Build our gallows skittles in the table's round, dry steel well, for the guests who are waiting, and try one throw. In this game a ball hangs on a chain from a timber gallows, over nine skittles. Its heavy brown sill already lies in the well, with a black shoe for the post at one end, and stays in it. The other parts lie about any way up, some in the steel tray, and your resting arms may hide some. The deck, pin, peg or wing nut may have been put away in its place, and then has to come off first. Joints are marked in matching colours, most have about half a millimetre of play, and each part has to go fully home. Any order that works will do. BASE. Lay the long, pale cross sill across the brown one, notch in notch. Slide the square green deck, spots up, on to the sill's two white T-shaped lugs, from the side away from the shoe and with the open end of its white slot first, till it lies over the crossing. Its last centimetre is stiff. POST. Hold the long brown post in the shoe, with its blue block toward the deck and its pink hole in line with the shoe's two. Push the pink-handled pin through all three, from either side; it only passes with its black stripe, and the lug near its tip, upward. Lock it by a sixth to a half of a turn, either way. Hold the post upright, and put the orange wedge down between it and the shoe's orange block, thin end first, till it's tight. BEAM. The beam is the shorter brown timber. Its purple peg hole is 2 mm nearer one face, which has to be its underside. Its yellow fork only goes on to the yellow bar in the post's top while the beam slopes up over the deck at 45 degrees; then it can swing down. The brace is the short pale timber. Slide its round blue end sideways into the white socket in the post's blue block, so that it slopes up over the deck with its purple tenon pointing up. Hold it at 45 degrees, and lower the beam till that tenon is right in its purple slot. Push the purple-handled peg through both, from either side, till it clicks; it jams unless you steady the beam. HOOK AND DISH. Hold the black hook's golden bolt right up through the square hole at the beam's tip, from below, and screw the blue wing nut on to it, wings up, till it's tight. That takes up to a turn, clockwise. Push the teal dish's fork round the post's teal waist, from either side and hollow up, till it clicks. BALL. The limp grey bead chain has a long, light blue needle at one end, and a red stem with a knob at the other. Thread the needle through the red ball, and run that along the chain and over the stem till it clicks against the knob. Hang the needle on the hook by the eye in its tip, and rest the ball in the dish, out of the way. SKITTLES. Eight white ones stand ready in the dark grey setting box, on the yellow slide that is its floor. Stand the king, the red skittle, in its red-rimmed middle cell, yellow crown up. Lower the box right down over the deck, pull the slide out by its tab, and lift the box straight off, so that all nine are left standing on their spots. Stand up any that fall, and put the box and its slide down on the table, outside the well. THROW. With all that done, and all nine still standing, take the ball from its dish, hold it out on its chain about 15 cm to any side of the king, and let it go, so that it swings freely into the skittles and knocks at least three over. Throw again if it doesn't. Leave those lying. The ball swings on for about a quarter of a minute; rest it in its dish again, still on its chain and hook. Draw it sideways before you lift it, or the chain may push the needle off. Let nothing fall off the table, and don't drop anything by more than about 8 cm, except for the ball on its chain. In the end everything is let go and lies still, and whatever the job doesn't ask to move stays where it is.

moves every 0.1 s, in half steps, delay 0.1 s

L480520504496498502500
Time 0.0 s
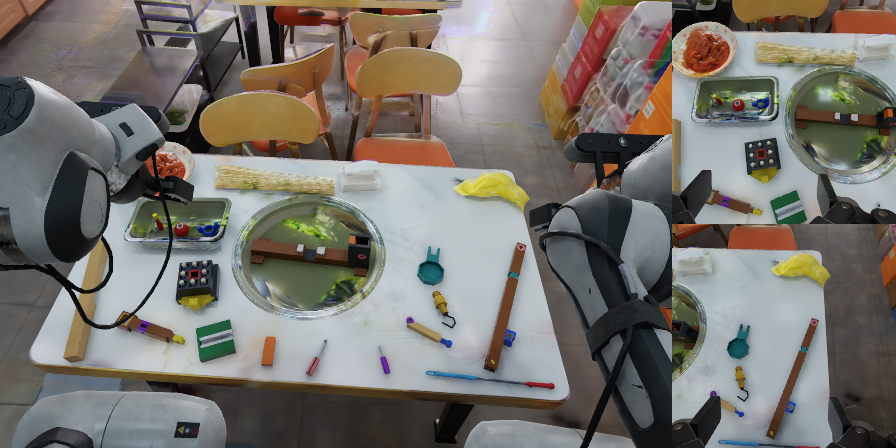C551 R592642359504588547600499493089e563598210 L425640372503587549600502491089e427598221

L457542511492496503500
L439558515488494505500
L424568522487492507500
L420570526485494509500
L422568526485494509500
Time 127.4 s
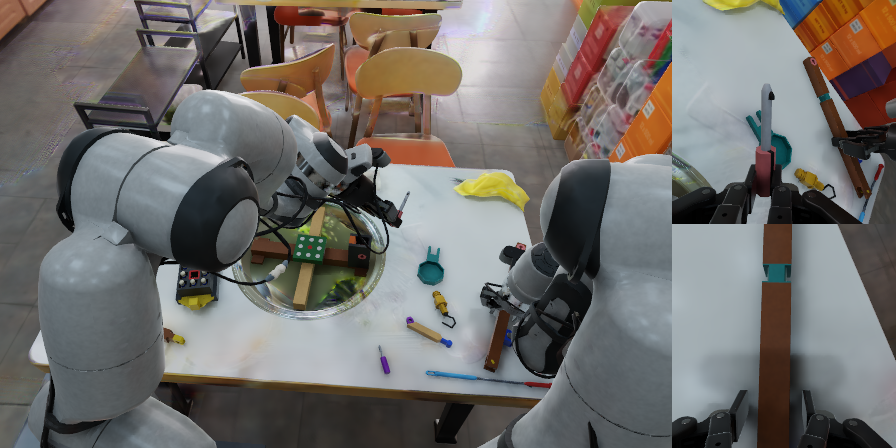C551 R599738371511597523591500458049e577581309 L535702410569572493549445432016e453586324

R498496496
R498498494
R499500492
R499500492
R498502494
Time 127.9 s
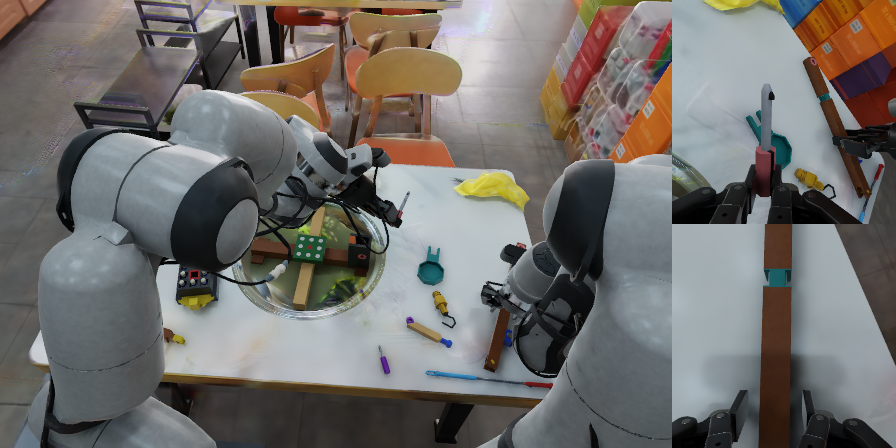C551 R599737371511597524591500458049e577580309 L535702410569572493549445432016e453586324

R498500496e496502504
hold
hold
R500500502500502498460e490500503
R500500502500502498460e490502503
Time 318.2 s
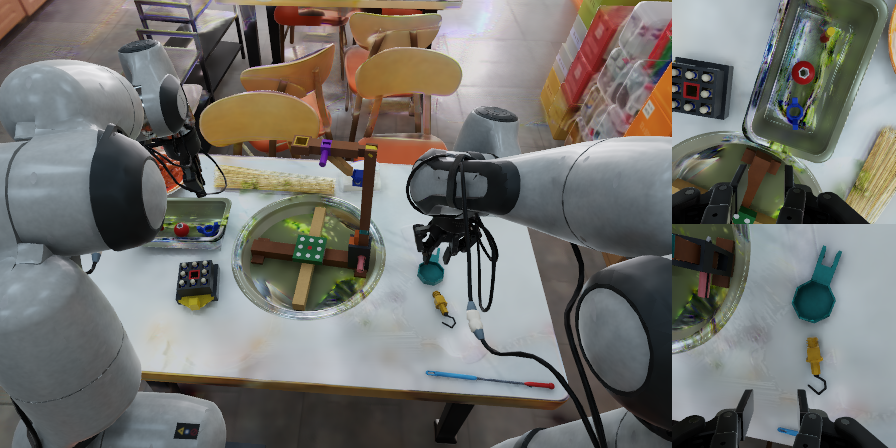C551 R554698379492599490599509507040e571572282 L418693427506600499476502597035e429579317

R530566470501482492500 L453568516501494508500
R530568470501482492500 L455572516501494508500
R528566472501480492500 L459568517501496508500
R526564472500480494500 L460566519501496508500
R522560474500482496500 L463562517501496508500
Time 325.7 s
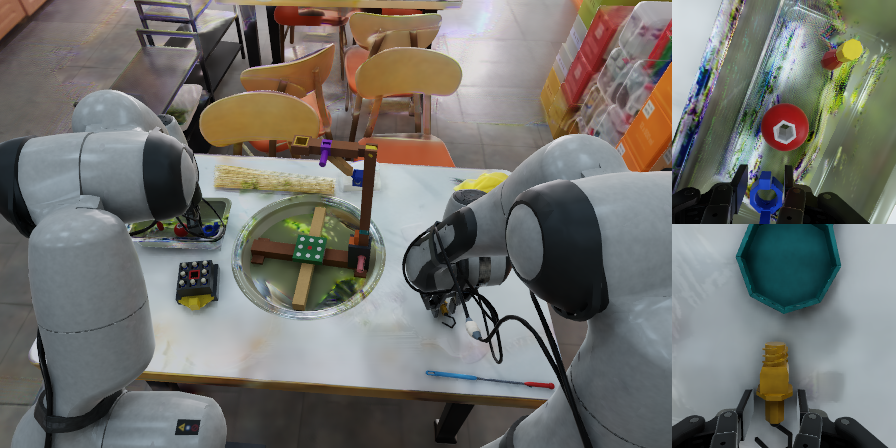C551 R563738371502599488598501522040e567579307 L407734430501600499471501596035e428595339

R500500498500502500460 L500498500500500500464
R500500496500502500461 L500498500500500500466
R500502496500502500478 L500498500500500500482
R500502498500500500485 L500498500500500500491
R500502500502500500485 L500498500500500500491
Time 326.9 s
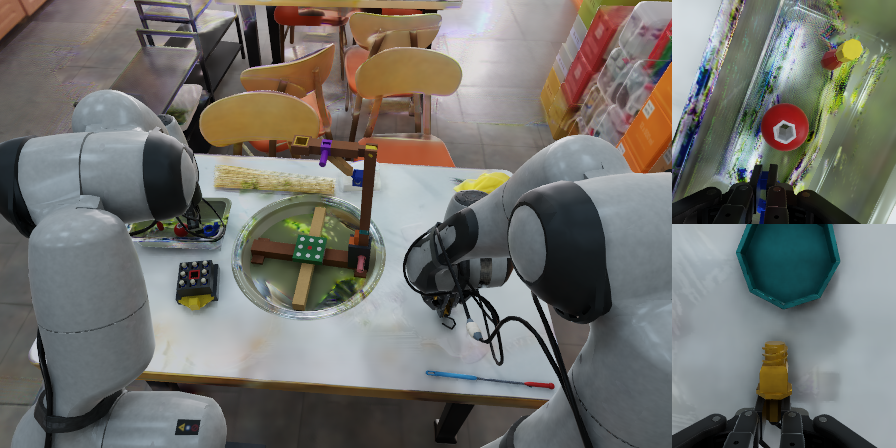C551 R563737370502599488598501522015e567579306 L407734430501600499471501596009e428595339

hold
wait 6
R500490502 L498490498
R500480502 L498480498
R500464502 L498462498
R500446500 L498450496
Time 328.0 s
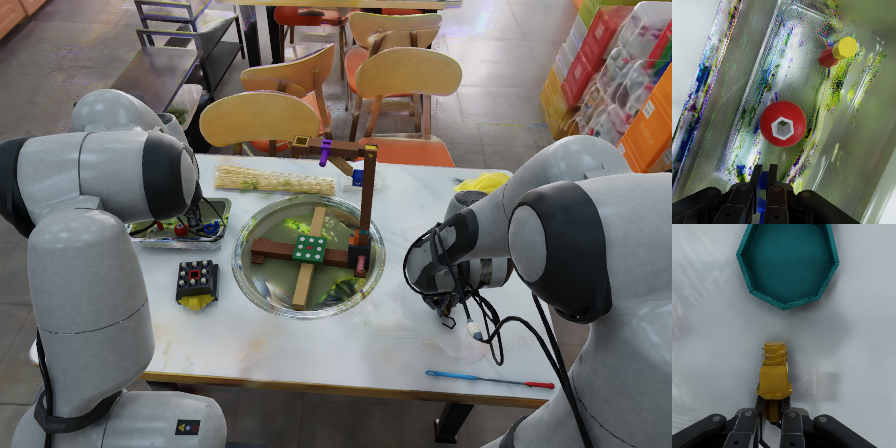C551 R563737371502599489598501522015e567578305 L408732431501600500471500596009e428593338

R500428498 L499436492
R502416496 L497428492
R479420508506502496490 L507418489
R456428521515502493490 L515412485496498504491
R436438527519504489490 L524410482496496504491
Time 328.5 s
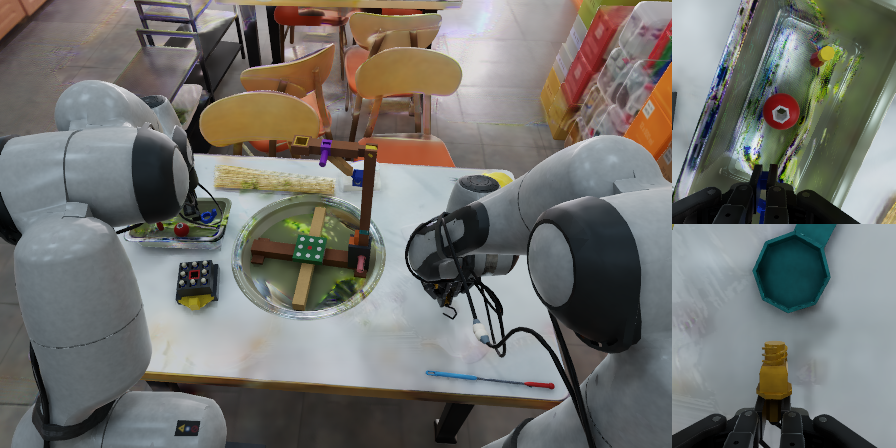C551 R560725374500600492598501521015e568575297 L409719431503600501471500596009e429589332

R447458516515502487490 L518434481496496506491
R442462518519502487490 L518434481496494506491
R442460524523504488490 L516432479496494506491
R436454529527506488490 L518424479495492508491
R450460520523504490490 L509438483495494508491
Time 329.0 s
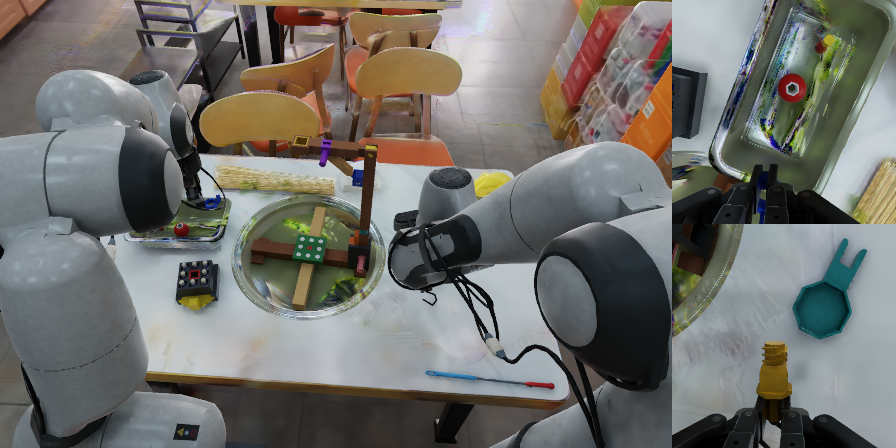C551 R548719379506600504598494519015e566574291 L415705430504600500470501595009e430583325

R446456520525504492490 L513432483495494508491
R444452520527506492490 L513430483495492508491
R434446523531508492490 L517422483495492508491
R449456516525506494490 L511436489497492508491
R447454516525506494490 L513430491497492508491
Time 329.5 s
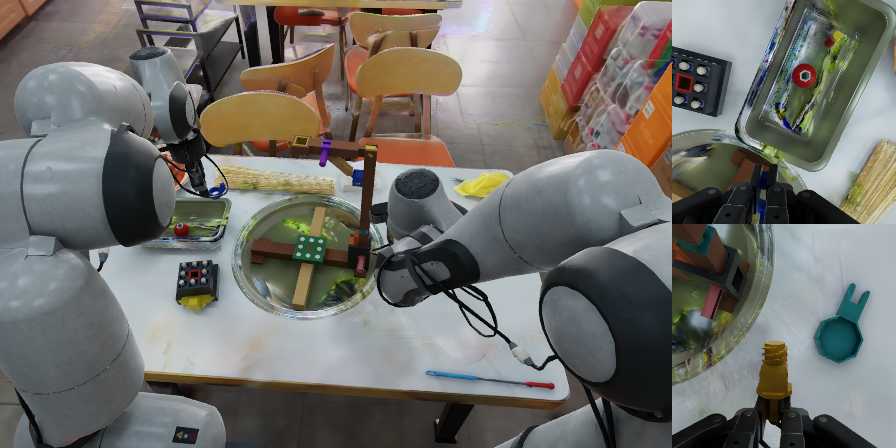C551 R536712383509598519598488516015e565573287 L421692427504600499467502594009e431579317

R448452518529506494490 L515426491497492508491
R440446521533508495490 L519418491497492510491
R453456516524506496490 L510434497497492510491
R454454518524506496490 L514430497497492510491
R456450525528508496490 L516428495497492510491
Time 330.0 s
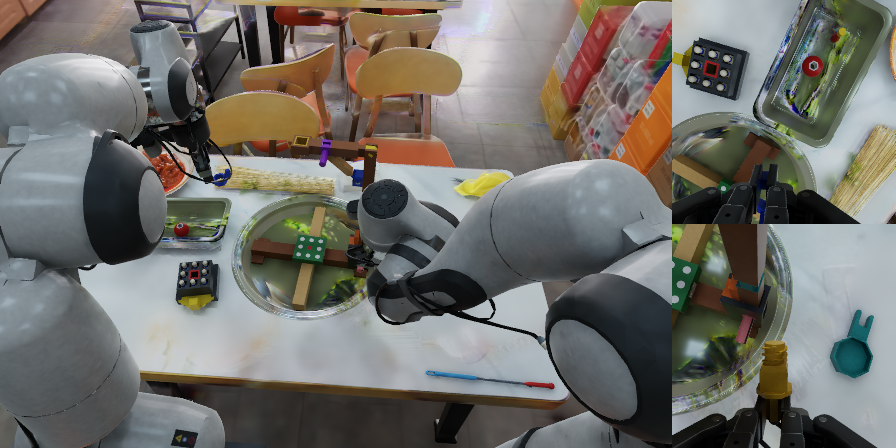C551 R526705384511594533598485511015e564572283 L427679425504600500465502594009e431576311

R449444530534510497490 L522420496495490510491
R460454527526508498490 L514436499497492510491
R459452531528508498490 L518432499497492510491
R463450535530508496490 L520430498497490510491
R459444541537510495490 L527420494497490510491
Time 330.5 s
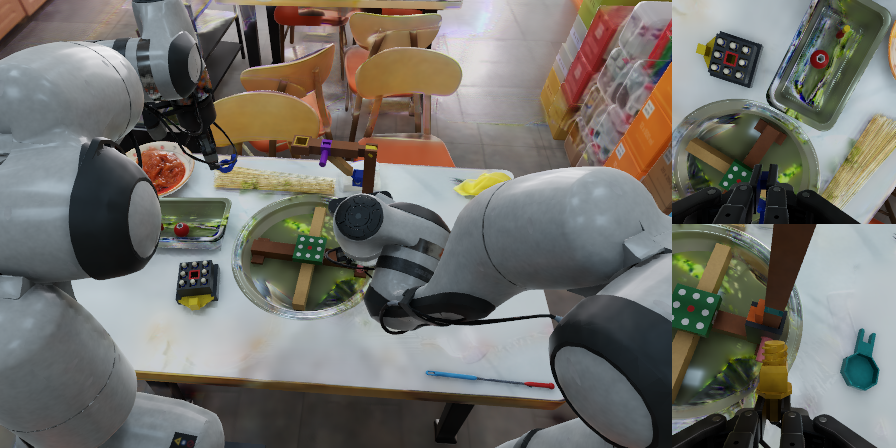C551 R517700386512588546598483505015e563572281 L433667424505600498462503593009e432575306

R471452536528510496490 L518436499497490510491
R471452538530510496490 L520432498499490510491
R470450544534510497490 L524432498497490510491
R466446547540512497490 L530424496497488510491
R471454542532510499490 L520440500497490510491
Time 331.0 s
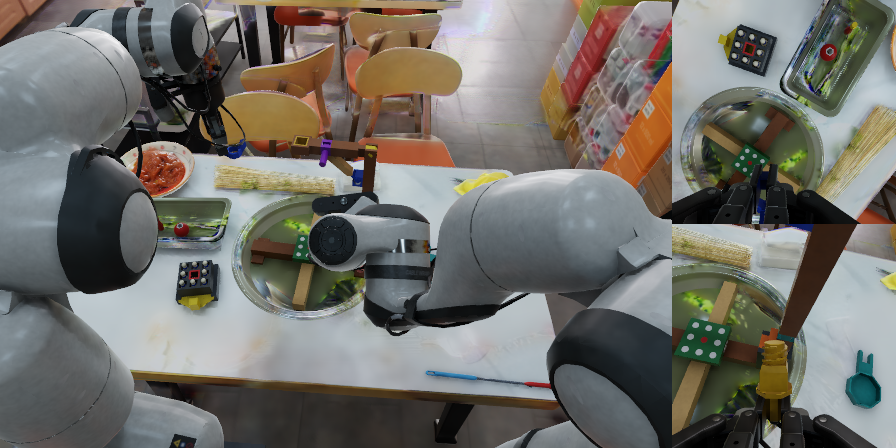C551 R510693389516578561598481497015e561572280 L442653421505600498459504591009e432574303

R468456546532508499490 L524438500499490510491
R466458549534508499490 L528436498499488512491
R462456555538510501490 L537428495497486512491
R462468547530508500490 L526442498499488512491
R456470551530506502490 L530442500499488510491
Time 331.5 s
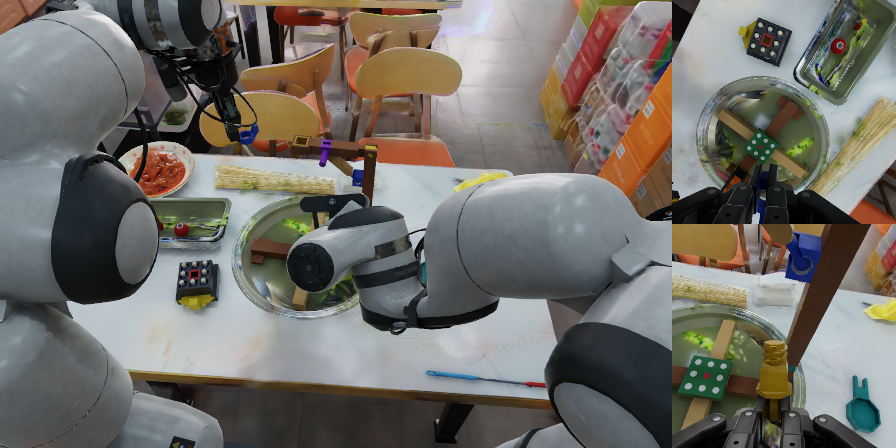C551 R507687393520567572598481490015e560572280 L450643419505600497456505590009e433573302

R454470555534504503490 L534442499499486510491
R451468560540504503490 L544436495497484510491
R458476553532504505490 L532450499499488510491
R454476555532504505490 L540452499499486510491
R449474558534502505490 L546456500499484510491
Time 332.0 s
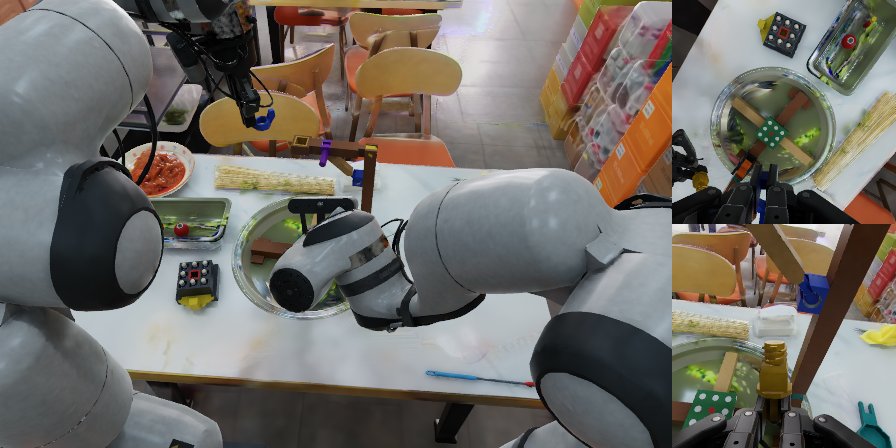C551 R503684397522554581597483485015e557573284 L459633417505600497452505588009e435573301

R445468564540502505490 L556454496497482510491
R452476554532500506490 L542464501499486510491
R447478558534498507490 L550474502499484508491
R443476564539498509490 L558486503497482508491
R443474566541498509490 L560492503497482508491
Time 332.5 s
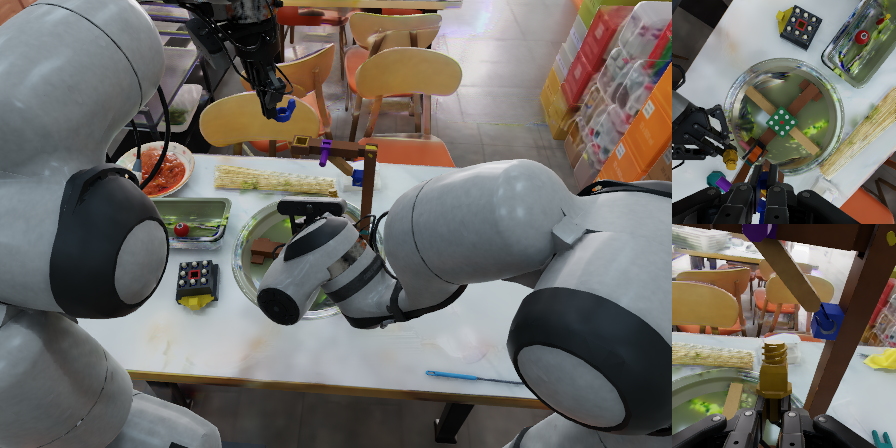C551 R498680404523539589597486481015e554575291 L471626413505600497447506585009e436573301

R430478573545494510490 L550520508497484508491
R424480578549492510490 L531542514497488508491
R433486567539492509490 L512544521499490508491
R435492565539490511490 L500536524500492506491
R437488563537490511490 L494522522502492506491
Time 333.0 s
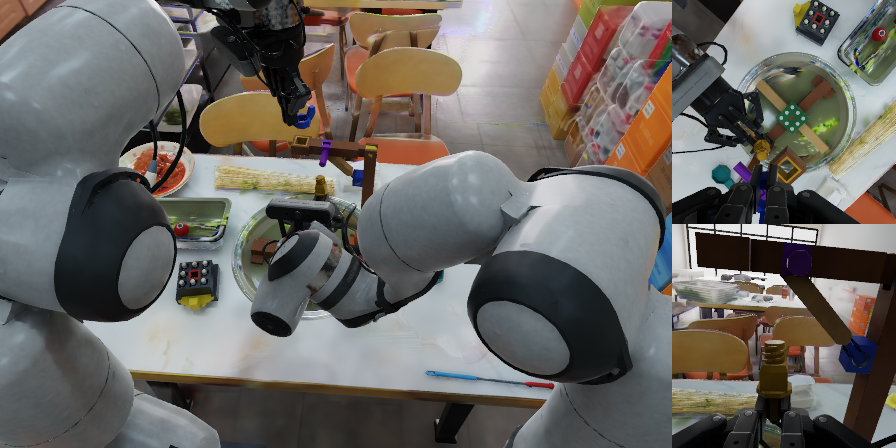C551 R491678412520518596598492482015e549580301 L478630411504600494444507583009e438574302

R441484562537488511490 L494512520502492506491
R450486550529490510490 L494508522504492506491
R459480539521492510490 L494508522504492506491
R465472531515494509490 L494508520504494506491
R470464526513494507490 L495506516502496506491
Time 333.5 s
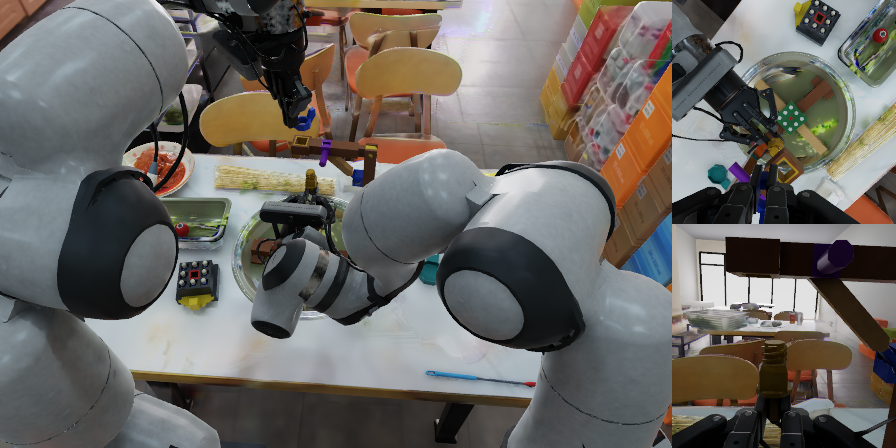C551 R486677417516507598599496484015e545584308 L478631412503600495442506581009e438574303

R472462524511494507490 L495504510
R474460520512494505490 L497500508
R476460518512494505490 L498496506
R476456518510494505490 L498494504
R479460516510494503490 L498494502
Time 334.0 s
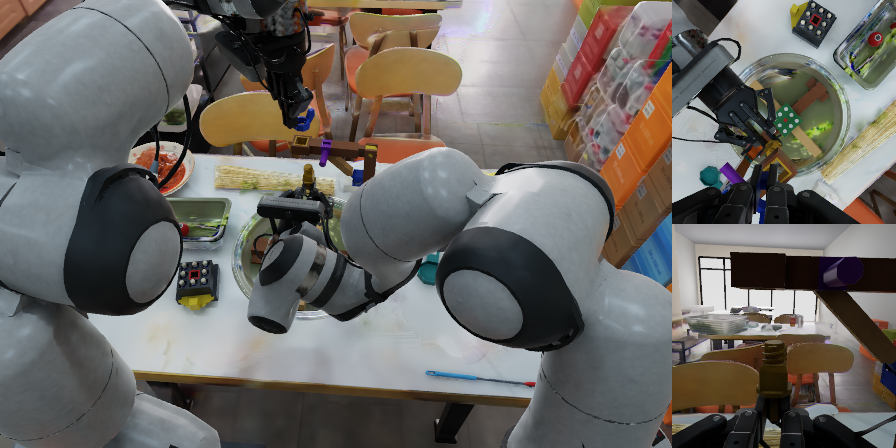C551 R485674419516505599599498484015e545584308 L478632414501600496441504581009e439574304

R479464514510494503490
R479472512508494503490
R481474513508494503490 L500500496
R481476513508494503490 L500502496
R481476513508494503490 L498502496
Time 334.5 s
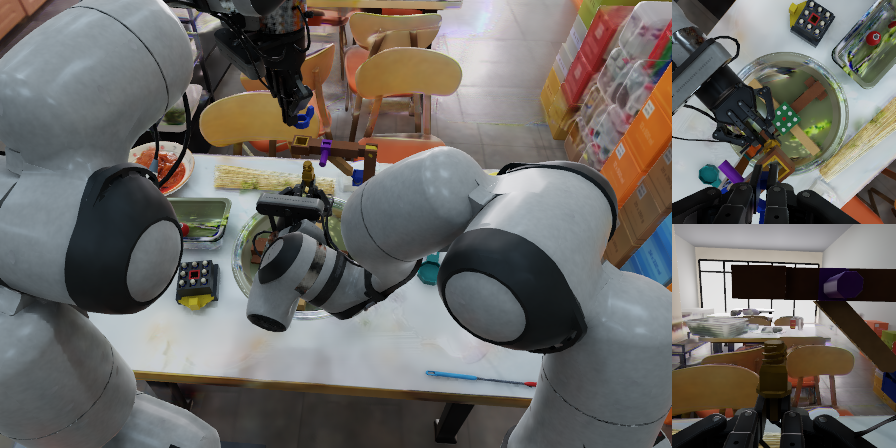C551 R485672419516504599599498484015e546584307 L478631414501600496441504581009e439574304

R483478513506496502490
R489484509504496502490
R494492506
hold
hold
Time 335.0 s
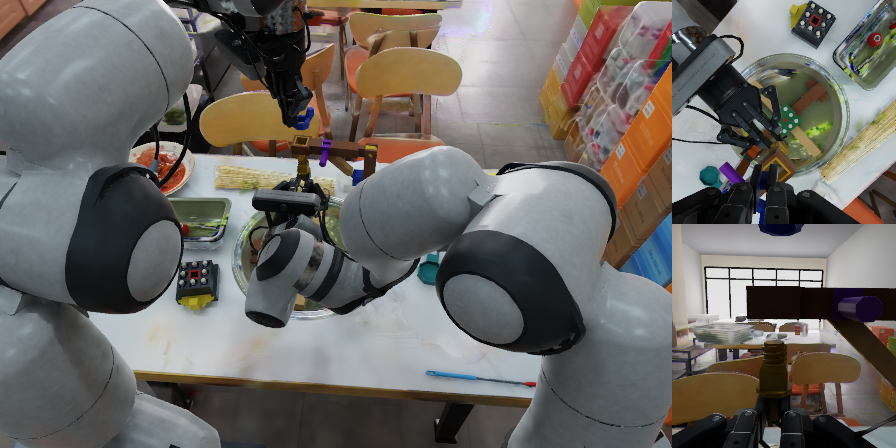C551 R483669421514502599599499486015e545584307 L478632414501600496441504581009e439574304

R500504500
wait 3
R502496500
R502488502
R502488502
R502490500
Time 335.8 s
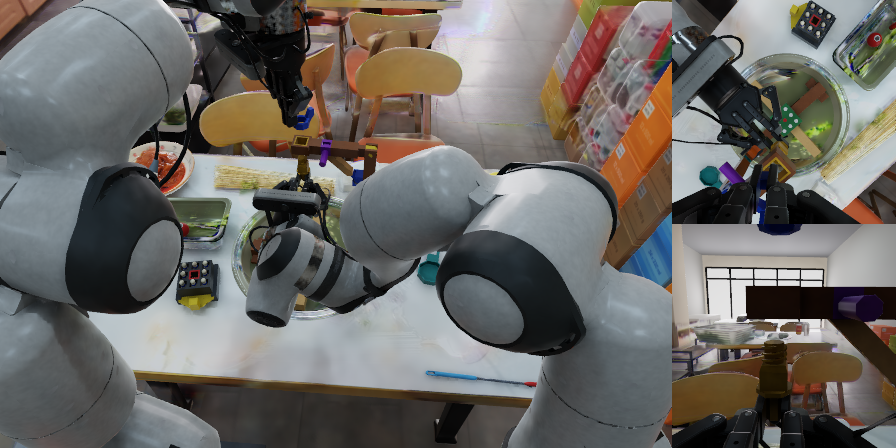C551 R482669421513502599599500487015e545584307 L478632414501600496441504580009e439574304

R502494500
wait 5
R504494500
R504488500
R504488500
R504492500
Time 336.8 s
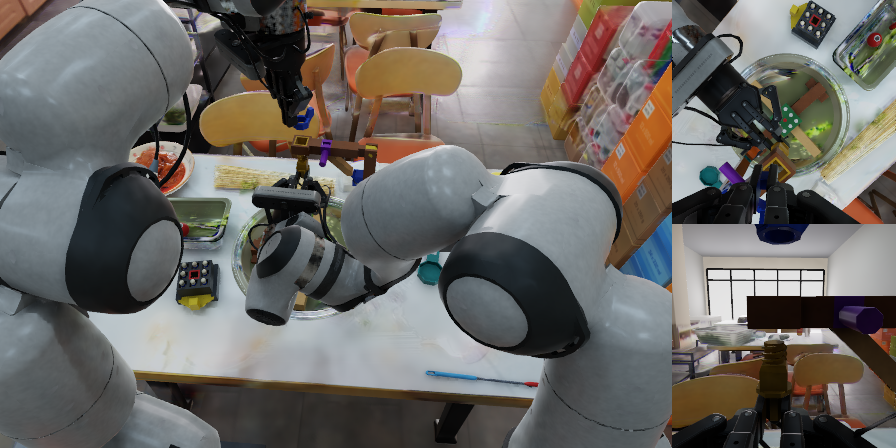C551 R482667421513502599599501487015e546583306 L478632414501600496441504580009e439574304

R506496500
R506500498
R506502498
R504502498
R504502498
R504502498
R502500498
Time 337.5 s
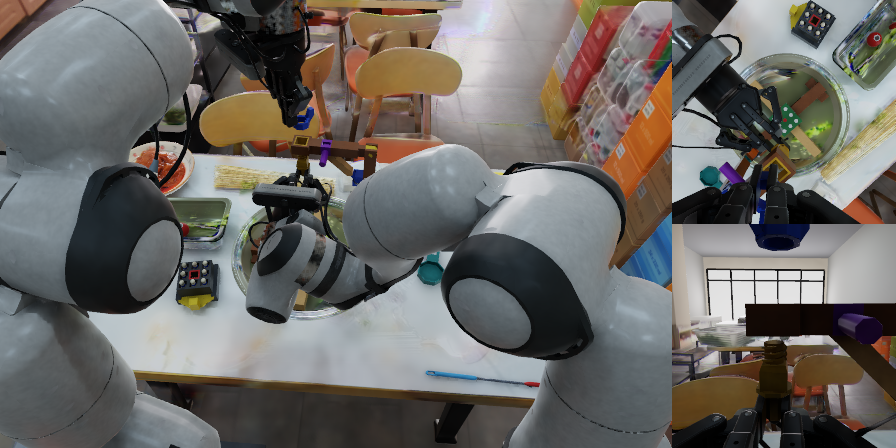C551 R482666421513502599599500487015e546583306 L478632414501600496441504581009e439574304

R502500496
hold
hold
R502496496
R502492496
R502492496
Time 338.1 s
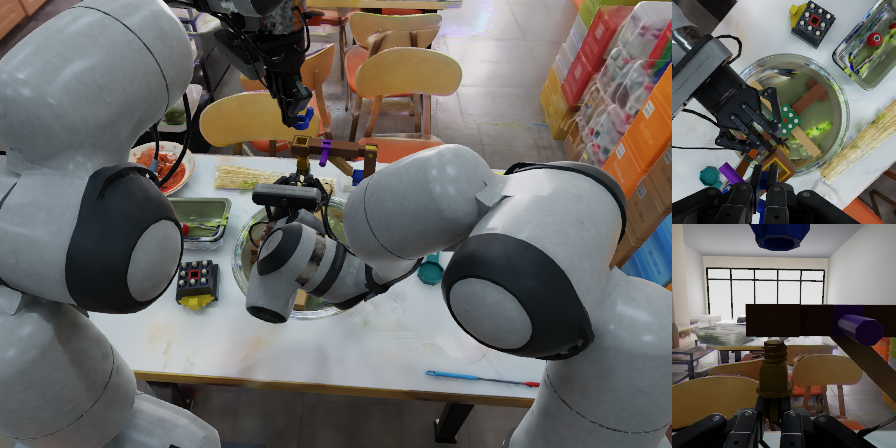C551 R483666421513502599599499487015e546583305 L478632414501600496441504581009e439574304

R502494496
R502498496
hold
hold
hold
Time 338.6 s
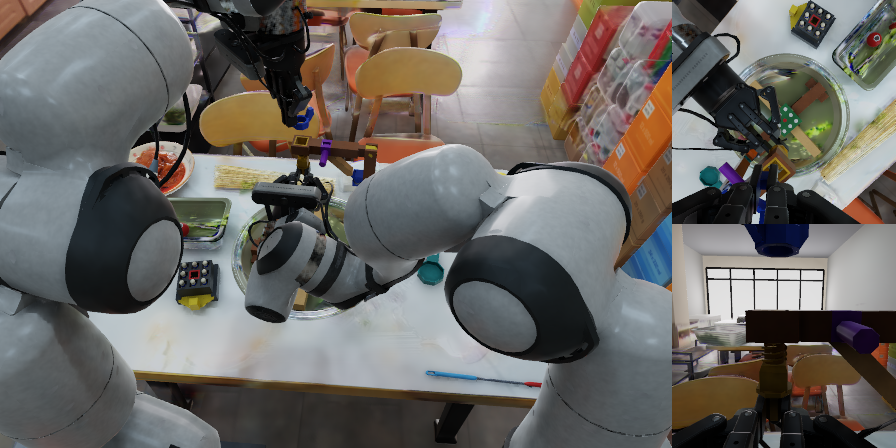C551 R483665421514502599599499486015e547582305 L478632414501600496441504581009e439574304

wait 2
R500496502
R500494502
R500492502
R500492502
R500492500
R498492500
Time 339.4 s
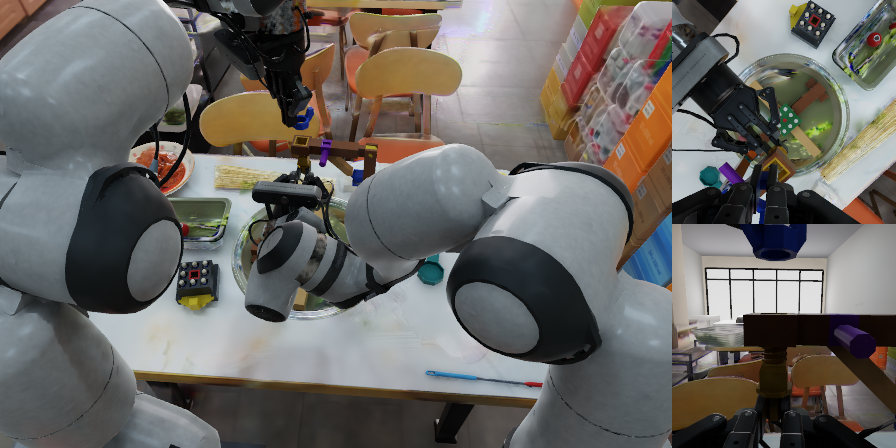C551 R483664421514502599599500486015e547582304 L478632414501600496441504581009e439574304

R498492500
R498492500
R500488502
R500484502
R500482502
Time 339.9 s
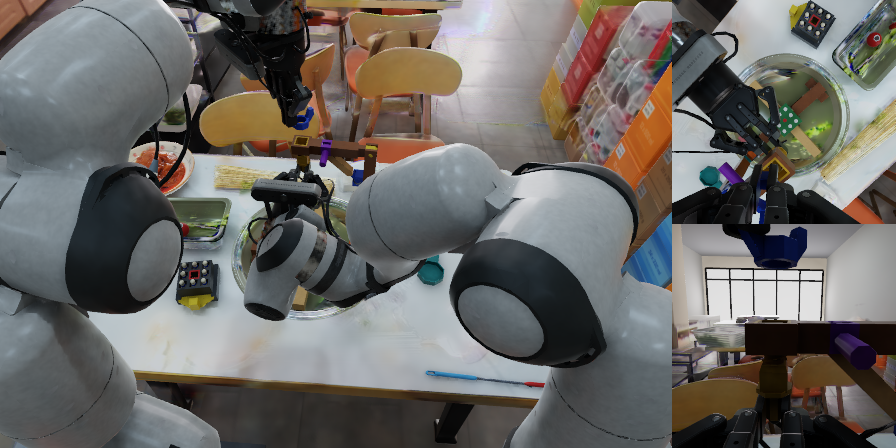C551 R483663421514502599599500486015e547581303 L478632414501600496441504581009e439574304

R500480502
R500480502
R500480502
R500480502
R500480502
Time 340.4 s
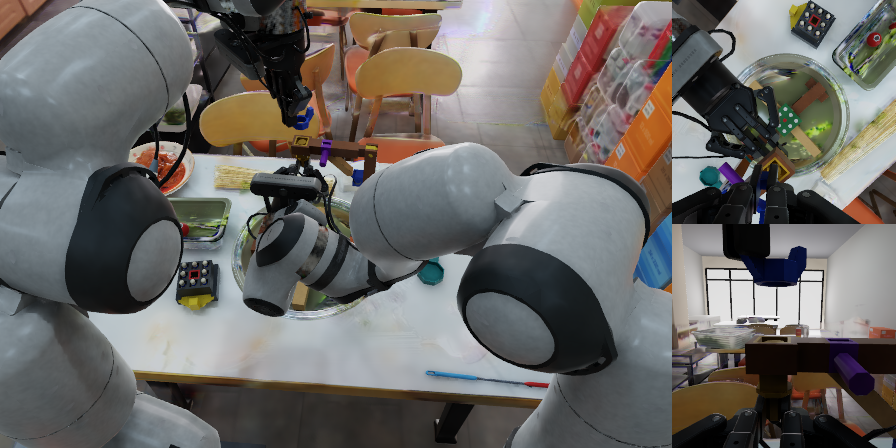C551 R483659421514502599599500486015e549580301 L478631414501600496441504581009e439574304

R500478502
R500478502
R500478502502500500490
R500478504
R500484504504500500490
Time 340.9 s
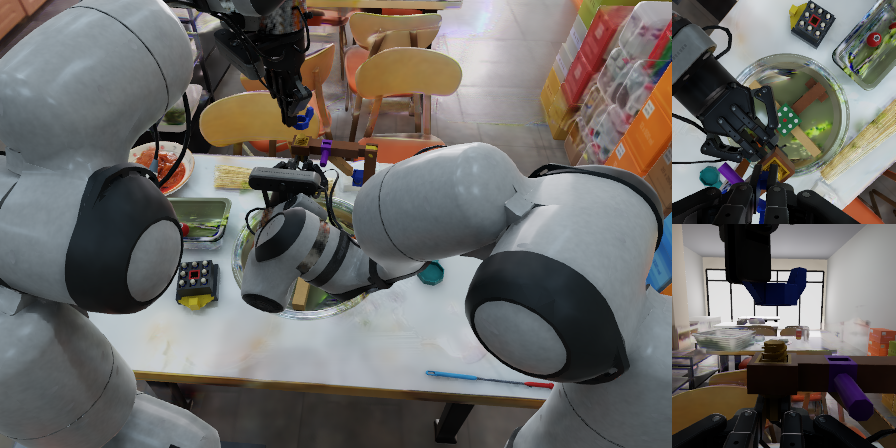C551 R483655421513501599599500487015e549579299 L478631414501600496441504581009e439574304

R500484504
R498480504506500500490
R498478504
R498474504506500500490
R498468506508500499490
R498466506508500499490
R496460506510500499490
R496454506510500499490
R496454506512500499490
R496454506512500499490
R496454506512500499490
R496454506512500499490
R494454506512500499490
R500500500500500500490
hold
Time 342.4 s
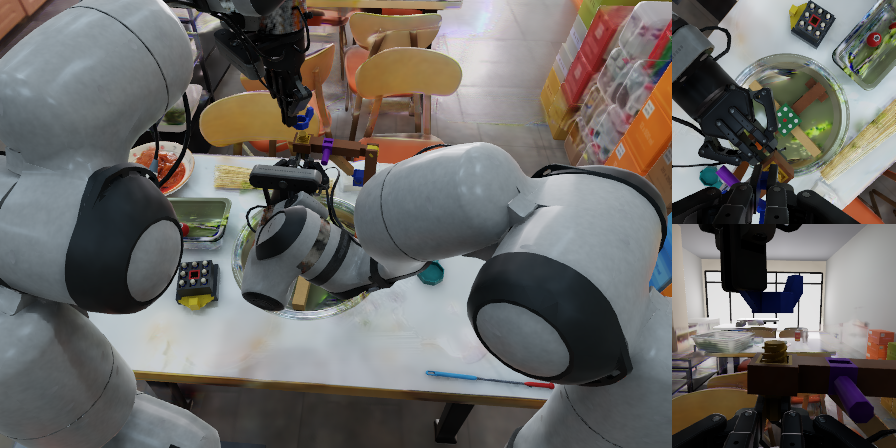C551 R483654421514501599599500486015e550579299 L478631414501600496441504581009e439574304

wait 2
L504504500504498502491
L506510502508498507491
L508514505511496509491
L504512504511496509491
L500508504508494507491
L496502504506494506491
L494500506506494506491
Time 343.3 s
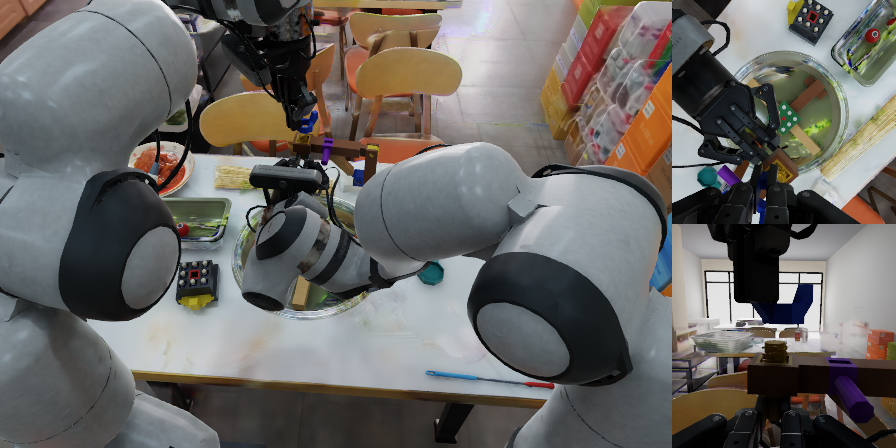C551 R483654421514501599599500486015e550579299 L479633413500600498442502581009e439574302

L493500508506494504491
L493500508506494504491
L496500506506494504491
L498500502504496504491
hold
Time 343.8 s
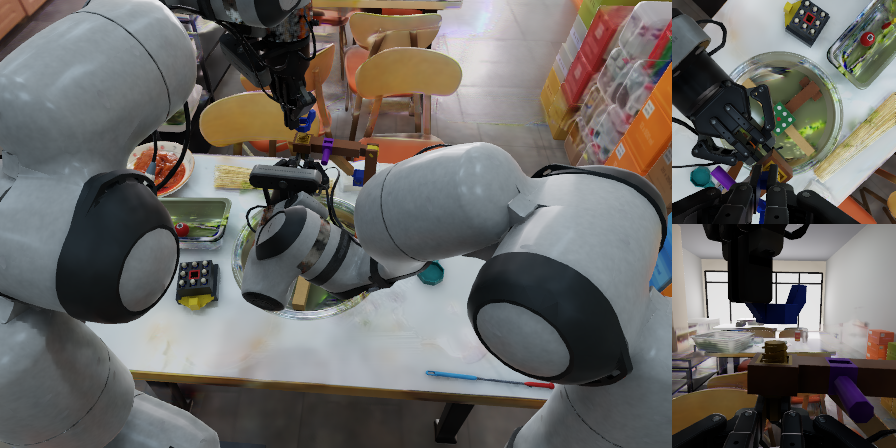C551 R483654421514501599599500486015e550579299 L478633414498600500440498580009e439574302

hold
hold
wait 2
L498506502
L498512504
L498512502
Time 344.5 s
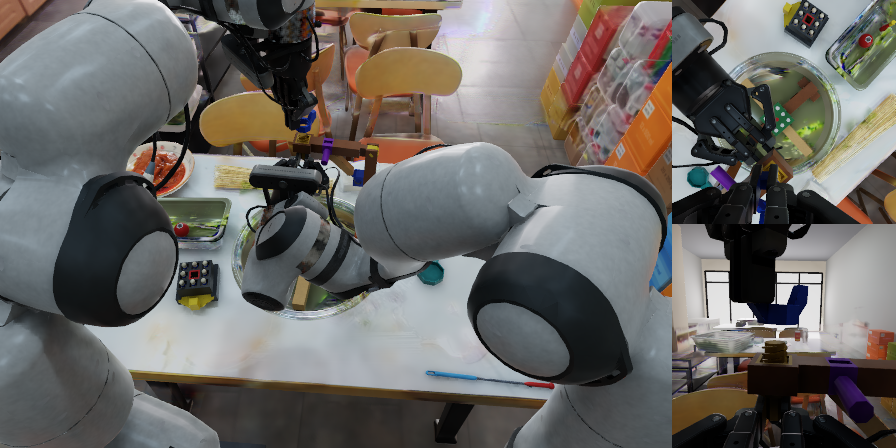C551 R483654421514501599599500486015e550579299 L479634414497600501440498580009e439574301

L498510502
L500504502
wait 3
L500502502
L500506500
L500508500
L500512500
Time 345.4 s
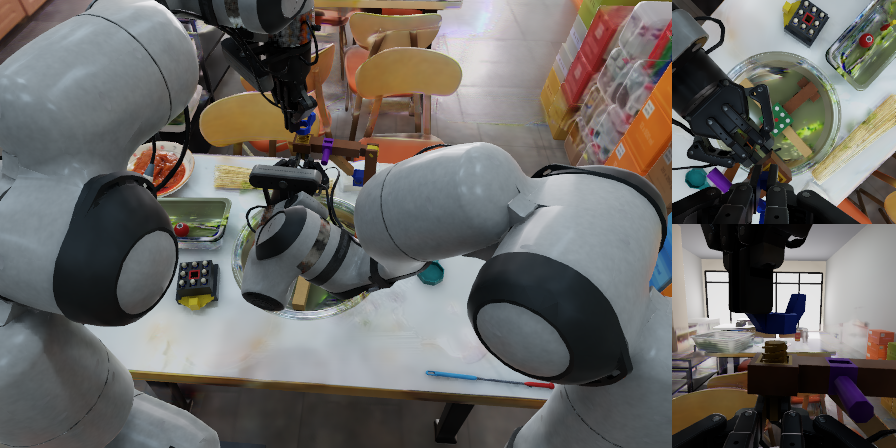C551 R483654421514501599599500486015e550579299 L478635414497600501439498580009e439574301

L500512500
L500514498
L500512498
L500512498
L500512498
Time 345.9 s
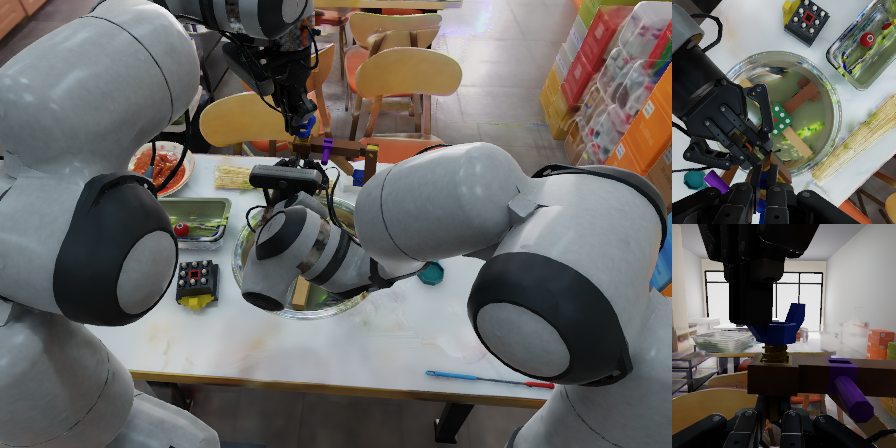C551 R483654421514501599599500486015e550579299 L478637414497600501439498580009e439574301

L500512498
L500514498
L500514498
L500514498
L502510498
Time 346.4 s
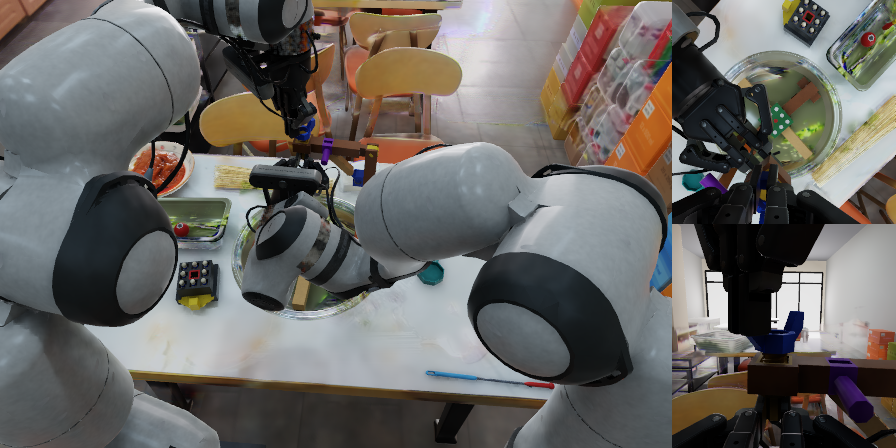C551 R483654421514501599599500486015e550579299 L478639414497600500439498579009e438574301

L502506498
L502506498
L502506498
L502506498
L502506498
L502504498
L502504498
L502504498
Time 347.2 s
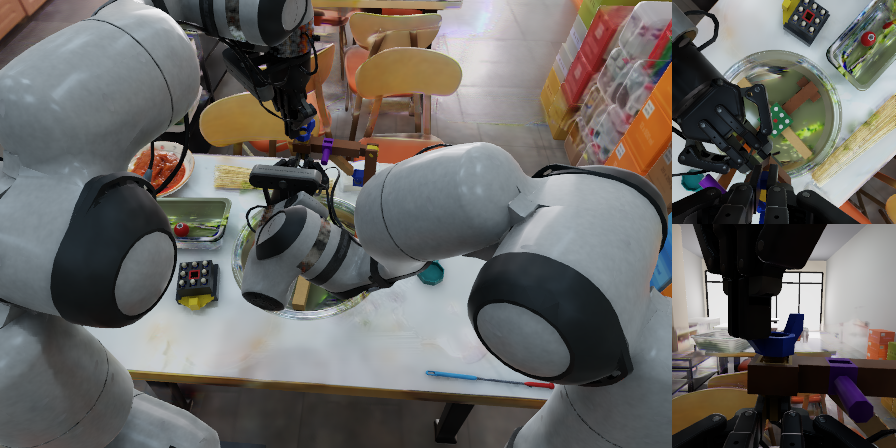C551 R483654421514501599599500486015e550579299 L478639414497600501439497579009e438574301

L502504496
L502504496
L502504496
L502506498496544500491
L502506498496586500491
L502506496494620500491
L507506492492634499491
L509506487490638501491
L514506481490640501491
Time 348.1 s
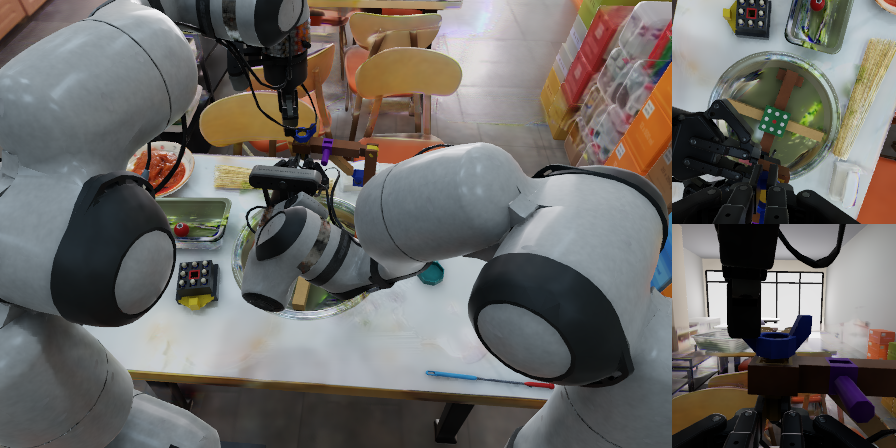C551 R483655420513501599599500487015e550579299 L476639417497600503502497600009e438574301

R504498506 L514506479490642503491
R503498508 L514506475488642503491
R505498510 L514508471486642505491
R505498512 L511508467486642505491
R507498515 L507508462483644507491
